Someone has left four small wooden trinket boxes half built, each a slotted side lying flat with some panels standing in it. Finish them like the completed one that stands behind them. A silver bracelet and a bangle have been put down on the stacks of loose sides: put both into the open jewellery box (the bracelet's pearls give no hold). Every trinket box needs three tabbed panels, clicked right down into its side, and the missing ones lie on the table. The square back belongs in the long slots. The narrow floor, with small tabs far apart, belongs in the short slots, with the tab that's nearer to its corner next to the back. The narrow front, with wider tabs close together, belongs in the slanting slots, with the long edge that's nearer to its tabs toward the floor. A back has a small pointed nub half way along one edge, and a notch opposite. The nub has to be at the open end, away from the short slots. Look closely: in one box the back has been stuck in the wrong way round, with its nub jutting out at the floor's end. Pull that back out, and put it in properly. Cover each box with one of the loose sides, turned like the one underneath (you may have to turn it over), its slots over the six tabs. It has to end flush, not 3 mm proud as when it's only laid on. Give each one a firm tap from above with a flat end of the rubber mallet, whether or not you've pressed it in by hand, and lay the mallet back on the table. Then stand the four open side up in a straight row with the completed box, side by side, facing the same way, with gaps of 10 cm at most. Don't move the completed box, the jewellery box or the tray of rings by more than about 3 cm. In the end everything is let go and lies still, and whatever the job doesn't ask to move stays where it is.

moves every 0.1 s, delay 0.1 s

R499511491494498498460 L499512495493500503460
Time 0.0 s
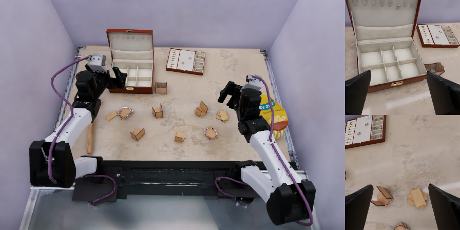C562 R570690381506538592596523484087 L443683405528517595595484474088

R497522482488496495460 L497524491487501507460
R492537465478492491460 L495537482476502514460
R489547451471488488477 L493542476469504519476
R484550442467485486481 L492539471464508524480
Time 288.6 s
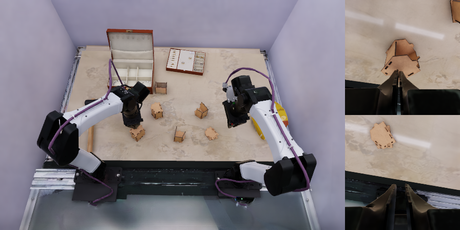C562 R567701348495597523597499524014 L462720353493598521598503521002

L491524490495500505500
L484534482490500509500
L477541475487500512500
L474541472487500513500
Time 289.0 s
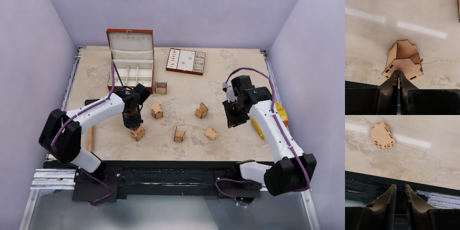C562 R567701348495597523597499524014 L461723353491598519598505521002

L468548465484500516500
L467547464484500516500
L466549463483500517500
L450562444476501524500
L434576426468501531500
L434575426469501531500
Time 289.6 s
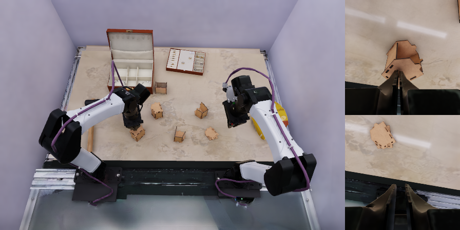C562 R567701348495597523597499524014 L461723353492598519598504521002

L500500500500500500500
L500500500
L499497499
L496502495497500502500
L496498495498500502500
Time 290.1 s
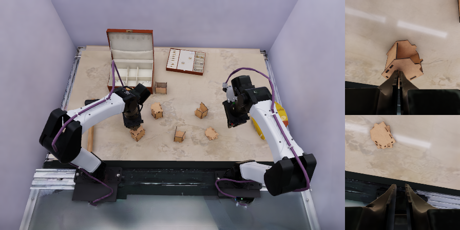C562 R567701348495597523597499524014 L461723353491598518598505521002

L496494495498500502500
L497490496
L498488497
L498489498
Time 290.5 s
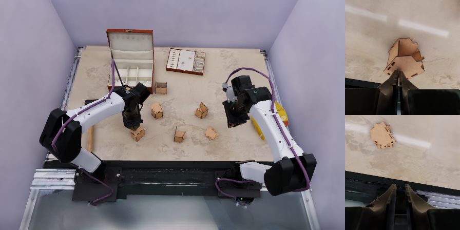C562 R567701348495597523597499524014 L461722352490598517598506521002

L497492496
L497495496
L497497496
L498497497
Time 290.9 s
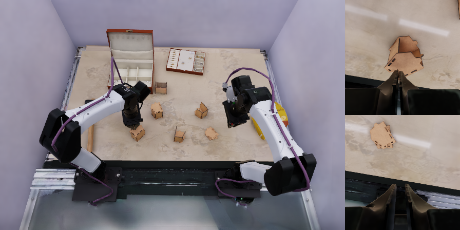C562 R567701348495597523597499524014 L461720352490598516598507521002

L498497498
L499497498
L499497499
L500497500
L500497500
L500498500
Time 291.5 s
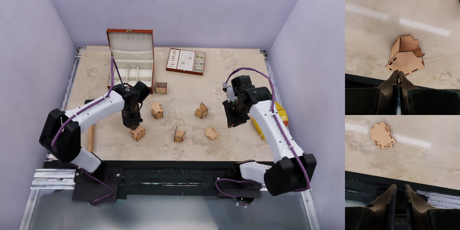C562 R567701348495597523597499524014 L461720352489598516598507521002

hold
hold
hold
hold
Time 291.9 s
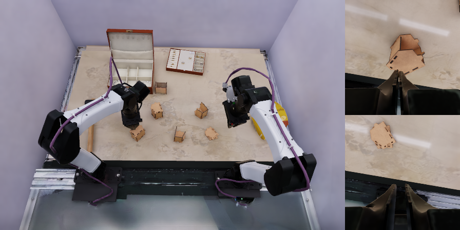C562 R567701348495597523597499524014 L460719351490598516598507521002

hold
L501502502502500499500
L503503504505500497500
L503506504505500497500
L502509503504500498500
L500512502
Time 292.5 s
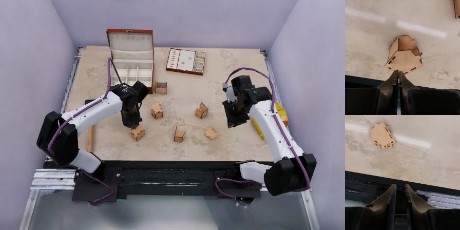C562 R567701348495597523597499524014 L461719352492598519598504521002

L500513501
L500512501
L499512500
L499511500
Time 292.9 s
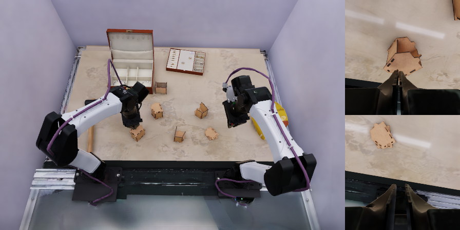C562 R567701348495597523597499524014 L461720353493598520598503521002

L499512500
L494519495497500503500
L489527489494500506500
L482537481490500510500
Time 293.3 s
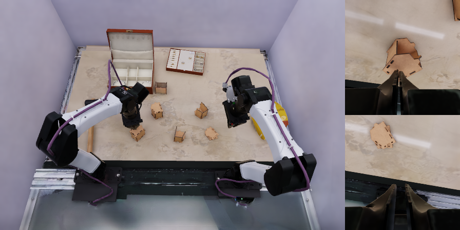C562 R567701348495597523597499524014 L461721352493598520598503521002

L478543476487500513500
L475543474487500514500
L469549468484500516500
L469549467484504516500
L468550465482508516500
L451563447477498525500
